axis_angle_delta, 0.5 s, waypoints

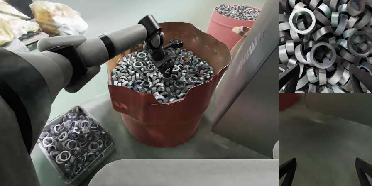R 194 -473 83, 92 -13 -37, -12 -99 5, 89. L 594 -61 461, 18 -44 -88, -92 -38 0, 75. Base. Camera 64 59 851, 69 0 -72, 0 -100 0

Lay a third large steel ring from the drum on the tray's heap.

right position: 0.0 0.0 0.0
left position: 0.3 0.2 -0.6; rotation: 0.63 0.19 0.75 0.5; gripper: 7.6
base: 0.0 0.0 0.0
